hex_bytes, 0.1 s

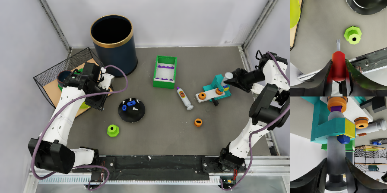R 393 817 538, -43 87 23, -43 3 -90, 32. L -231 777 381, 11 96 24, 91 1 -42, 22. Camera 965, -3 87 48, 100 3 0

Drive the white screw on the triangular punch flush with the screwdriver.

7FE8057FF800800800FFF800800800800800800FFF
